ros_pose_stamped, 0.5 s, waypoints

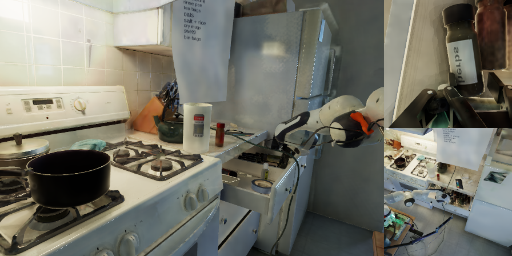R 540 -684 -148, 35 -19 -92, 20 -94 27, 46. Camera 248 643 317, 54 -82 -20, -83 -56 5
pose: {position: {x: 0.5396, y: -0.6845, z: -0.1478}, orientation: {x: 0.971, y: 0.122, z: 0.165, w: 0.120}}
gripper: {position: 0.0465}

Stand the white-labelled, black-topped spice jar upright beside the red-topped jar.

pose: {position: {x: 0.5389, y: -0.6871, z: -0.1624}, orientation: {x: 0.971, y: 0.122, z: 0.158, w: 0.128}}
gripper: {position: 0.0461}
